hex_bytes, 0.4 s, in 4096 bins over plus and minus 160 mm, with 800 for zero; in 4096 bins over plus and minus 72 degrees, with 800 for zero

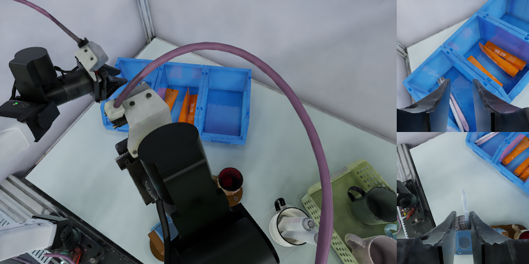R -98 396 146, -57 50 65, 79 12 60, 15. L -211 515 423, 72 25 65, 60 23 -76, 25. Camera 770, -1 89 45, 100 2 0

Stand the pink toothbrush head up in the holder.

5126D06CB7F474978BFFF61C596BAE93159C68FB29
